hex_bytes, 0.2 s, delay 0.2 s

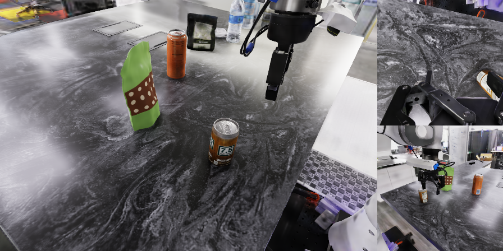R 210 280 463, 5 99 -11, -44 -8 -89, 89. Camera 425, 3 65 76, 100 -5 0

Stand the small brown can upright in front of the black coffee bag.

75193781981F7C3812000
